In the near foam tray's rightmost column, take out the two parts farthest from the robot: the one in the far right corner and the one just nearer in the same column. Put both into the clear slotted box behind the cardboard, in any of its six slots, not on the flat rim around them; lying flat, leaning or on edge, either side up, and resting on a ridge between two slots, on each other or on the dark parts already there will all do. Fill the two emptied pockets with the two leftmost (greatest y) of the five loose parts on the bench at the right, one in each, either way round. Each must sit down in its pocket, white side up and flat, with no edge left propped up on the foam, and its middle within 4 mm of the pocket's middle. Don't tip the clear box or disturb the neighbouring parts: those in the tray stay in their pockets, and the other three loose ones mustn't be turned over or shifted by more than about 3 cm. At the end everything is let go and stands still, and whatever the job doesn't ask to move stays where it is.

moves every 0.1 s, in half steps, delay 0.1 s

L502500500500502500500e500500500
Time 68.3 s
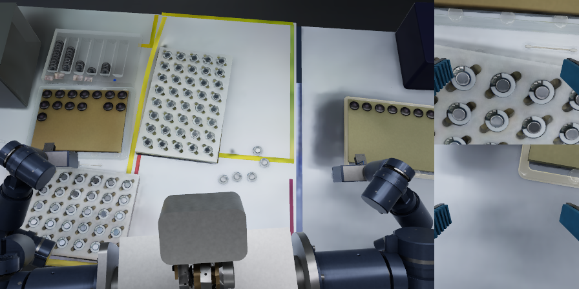C566 R600774346498596529600501505091e633754295 L384776354497596527600502505091e367754293

R504504498 L508506498498508500500e498500500
R504504498 L514508499496516502500e500498504
L522510501494524502500e500496508
L528510502492532502500e499494512
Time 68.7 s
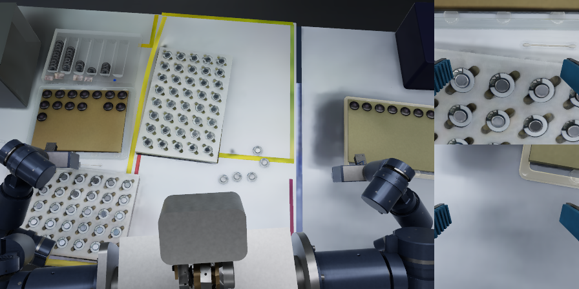C566 R600774346498596529600501505091e633754295 L385776354498597526600503497091e367753294

L532512500492538502500e501492514
L538512500490544501500e501492516
L544512499490550499500e503488520
L546512497490554499500e503488520
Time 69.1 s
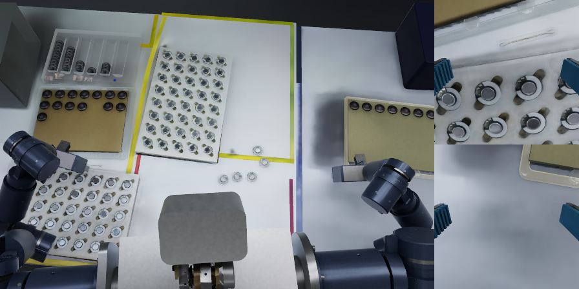C566 R600774346498596529600501505091e633754295 L392778355504598519594503467091e367751298

L548512495490556499500e503486522
L551510493490560497500e503484522
L551510491490562495500e503484524
L551508487490564493500e503482524
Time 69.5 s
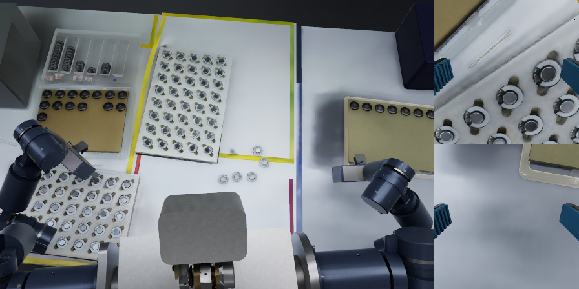C566 R600774346498596529600501505091e633754295 L403779354511599509571498430091e368748303

L551504485490564491500e505480524
L551502483491564489500e504480526
L549500479491564487500e505480524
L547498477491564485500e505478524
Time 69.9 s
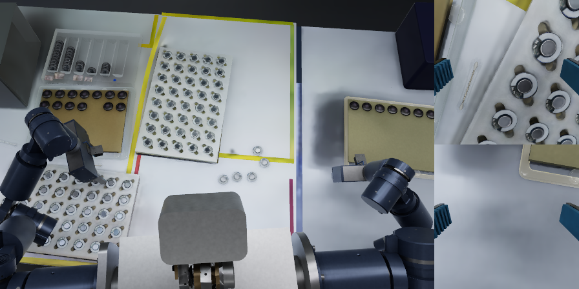C566 R600774346498596529600501505091e633754295 L413779351519598495529490405091e370744308

L545494477493562484500e505478524
L543492477493558482500e505478522
L541490476493556480500e503478520
L537488476495552480500e503478520
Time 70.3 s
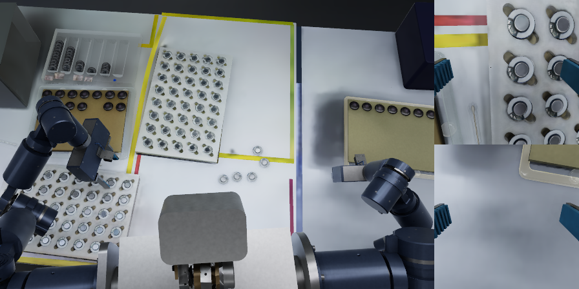C566 R600774346498596529600501505091e633754295 L423777347526594480481485403091e371739314

L535486476495550480500e503480518
L531486478495546480500e503480518
L529486480497540480500e503482514
L525486479497536480500e501484512
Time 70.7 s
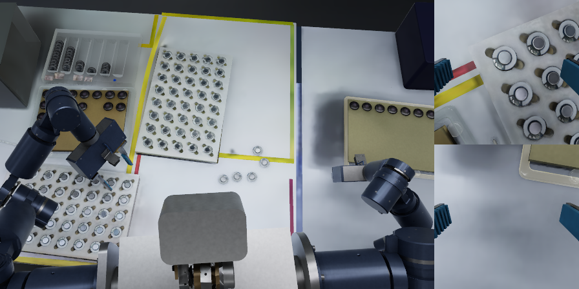C566 R600774346498596529600501505091e633754295 L430773343531589468445489417091e372734318

L523486481497532480500e501484512
L519486483497526484500e501486510
L515490487497522486500e504488508
L513492489499518488500e502492506
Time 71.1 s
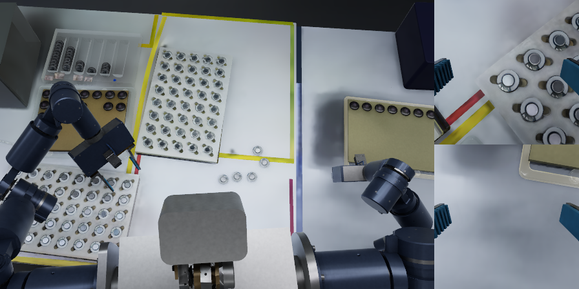C566 R600774346498596529600501505091e633754295 L435770340534585459426497432091e373731321

L509496490498512492500e500494504
L504500492498506496500e500498502
L502502494e498500500
L500504496
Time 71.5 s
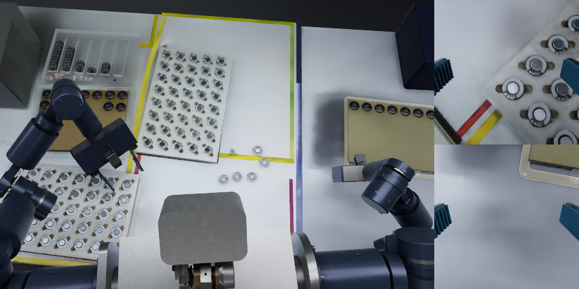C566 R600774346498596529600501505091e633754295 L437768339535583456421501438091e373730322

L500504496
L500504496
L498506496
L500504498
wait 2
L496512500500500500460
L494520500500500500460
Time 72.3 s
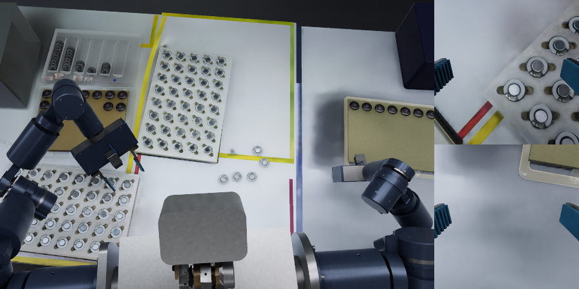C566 R600774346498596529600501505091e633754295 L437769339535583456421501439083e373730322

L494522500498500500464
L494520500498500500482
L496518500500500500493
L496518500
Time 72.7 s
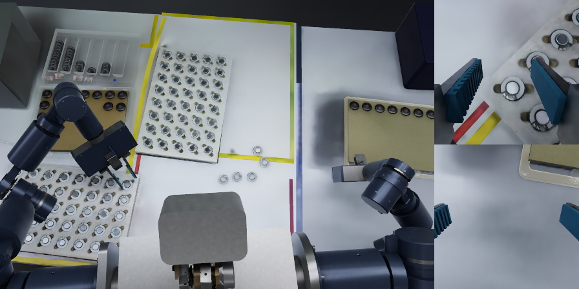C566 R600774346498596529600501505091e633754295 L436772339536582456421501439041e373731321

L496514500
L496512500
L496512500
L498512500
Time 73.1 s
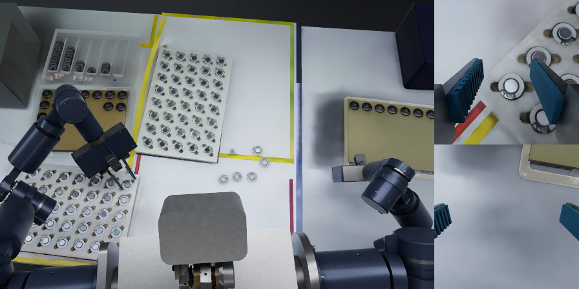C566 R600774346498596529600501505091e633754295 L435775339536582456421501439039e372732320

L498510500
L498510500
L498510500
L498508500
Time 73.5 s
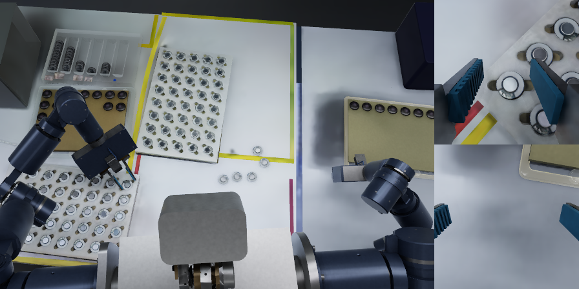C566 R600774346498596529600501505091e633754295 L435777339536582456421501439039e372733319

L498506500
L498506500
L498506500
L498506500
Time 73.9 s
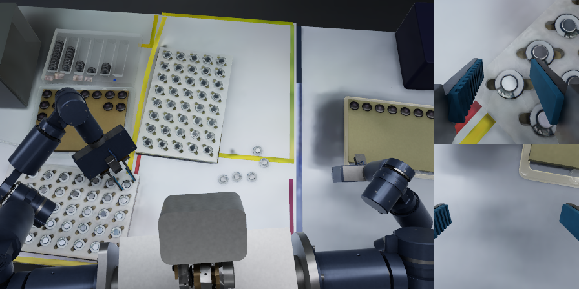C566 R600774346498596529600501505091e633754295 L435779339536582456421501439039e372734319

L498506500
L498506500
L498504500
L498504500
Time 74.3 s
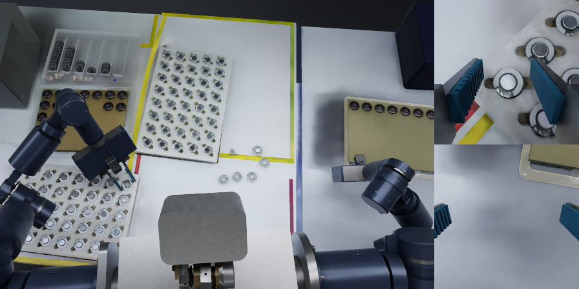C566 R600774346498596529600501505091e633754295 L434780339536582456421501439039e371734318

L500506500
L500506500
L498506500
L498506500
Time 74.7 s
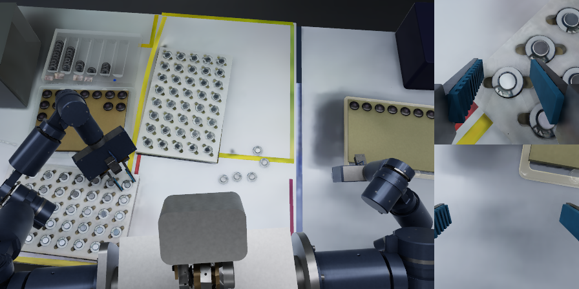C566 R600774346498596529600501505091e633754295 L434781339536582456421501439039e371734318

L498504500
hold
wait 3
L500508500
L500516500
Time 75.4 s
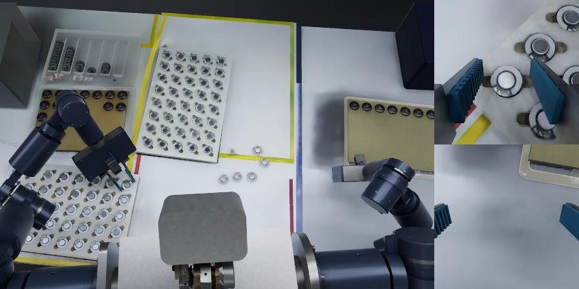C566 R600774346498596529600501505091e633754295 L434782339536582456421501439039e371735318

L500514500
L500510500
L500506500
L500506498
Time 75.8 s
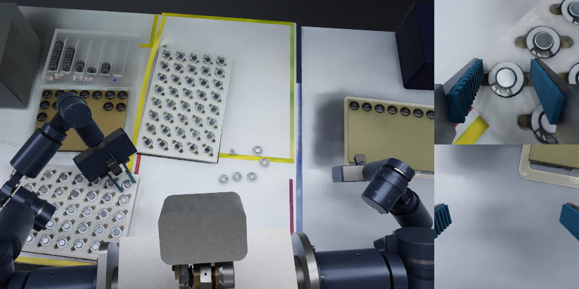C566 R600774346498596529600501505091e633754295 L434784339536582456421501439039e371735317

L500504500
L500504500
L500502500500500500472
L500500500500500500472
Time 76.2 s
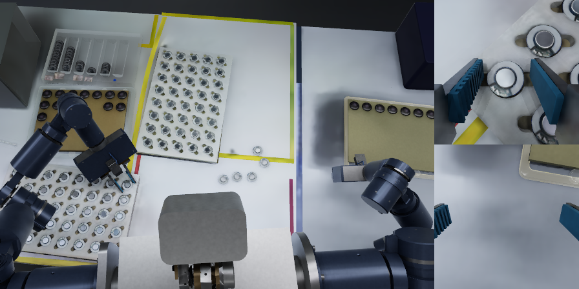C566 R600774346498596529600501505091e633754295 L434785339535582456421501439035e371736317

L498502498500500500482
L498498500500500500482
L500500500500500500482
L500476500
L500452500
L499448512500492498490
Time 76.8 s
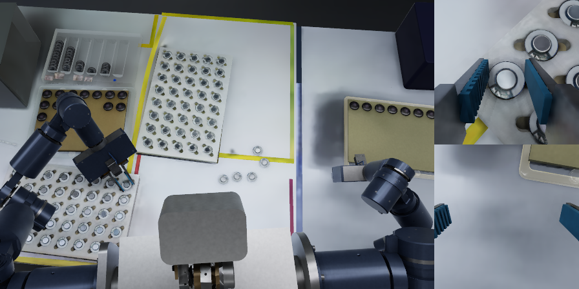C566 R600774346498596529600501505091e633754295 L434782338536582456421501439030e371735317

L496452526502484496490
L497472516500490498490
L500492504
hold
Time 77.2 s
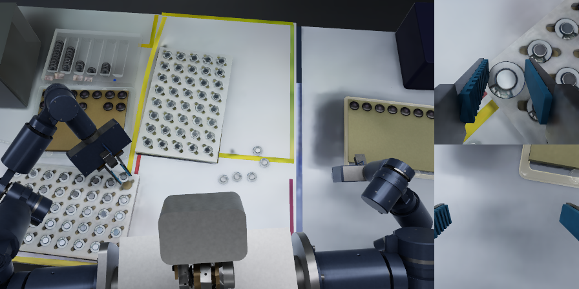C566 R600774346498596529600501505091e633754295 L433774342540582459426503433030e369732319

hold
hold
L501502510502496500490e500500500
L512504535504482500490e506502500
L526506572506466500490e512502503
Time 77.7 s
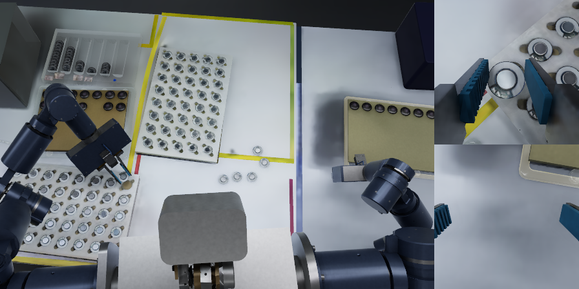C566 R600774346498596529600501505091e633754295 L433775343541582460428503431030e370732319

L532506608510450499490e520502505
L530504640512436497490e524504505
L522504666512426495490e530504508
L509500685512416493490e536502508
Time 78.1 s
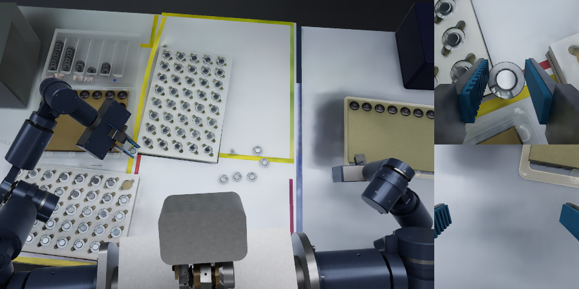C566 R600774346498596529600501505091e633754295 L439776369553584486462509408030e374733320

L490498696511410491490e540502508
L470496697511410489490e543500511
L451494689511410485490e546500509
L436496677511412483490e548500507
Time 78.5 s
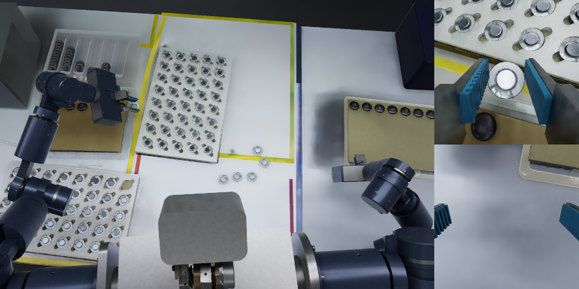C566 R600774346498596529600501505091e633754295 L435776410554579530529516406030e382733321

L429502654513418483490e550500507
L428502630513426483490e550500505
L434506604513436481490e550496505
L447506585513444481490e548496503
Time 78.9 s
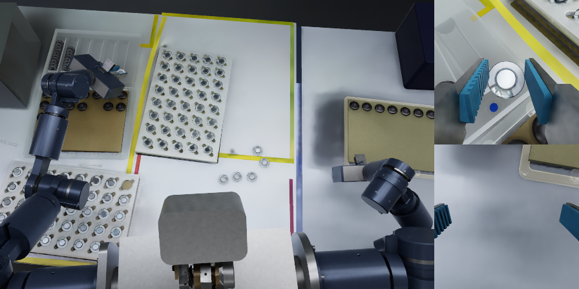C566 R600774346498596529600501505091e633754295 L420776441535568564579515441030e392733323

L464508566513452483490e546496501
L481504551515462485490e542496500
L496504536513472485490e538496498
L508504527511480487490e532494500
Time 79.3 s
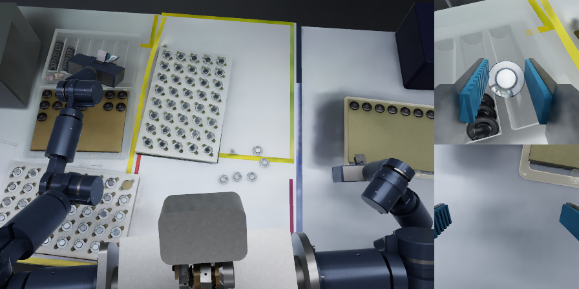C566 R600774346498596529600501505091e633754295 L412778455519557580596507472030e402733323

L515502519509486488490e528496500
L513500511506490492490e520498497
L510498507504494494490e512500497
L506500502e504500498
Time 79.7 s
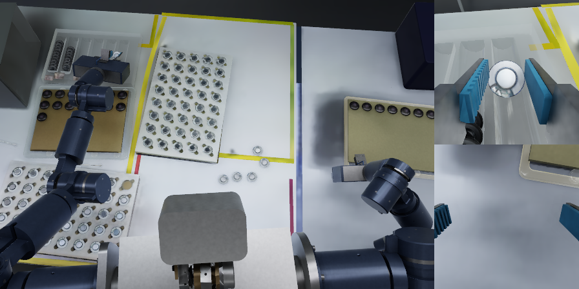C566 R600774346498596529600501505091e633754295 L415778458515551585598501482030e407732323

hold
hold
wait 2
L496510500
L494520500
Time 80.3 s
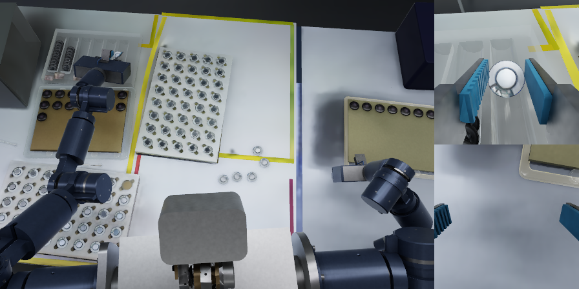C566 R600774346498596529600501505091e633754295 L415779458515551585598500482030e407732323

L494518500
L496514500
L498510500
L500508500
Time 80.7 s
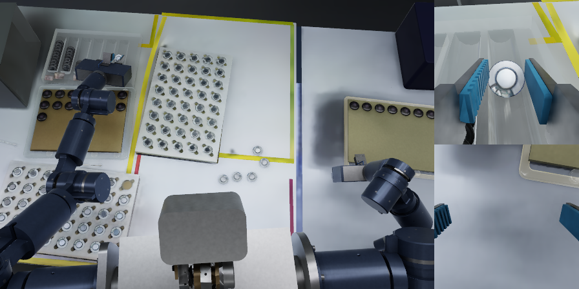C566 R600774346498596529600501505091e633754295 L415782458515551585598500482030e406731323

L500504500500500500514
L500500500500500500509
hold
hold
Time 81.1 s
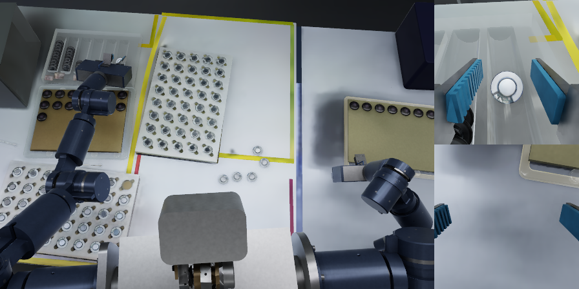C566 R600774346498596529600501505091e633754295 L415783458515551585598500482040e406731323

hold
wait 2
L500484500
L500468500
L503448480500508502500
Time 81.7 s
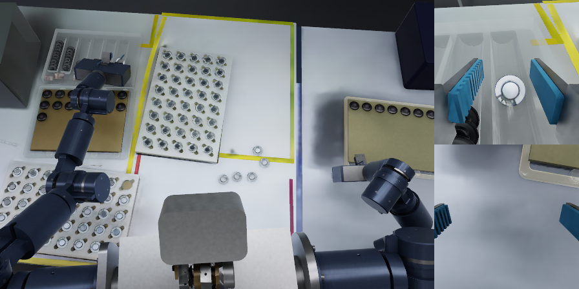C566 R600774346498596529600501505091e633754295 L414780459515550585598501482039e406732322

L506432460500516504500
L512430441498526504500
L512430431498532506500
L510430428496532508500
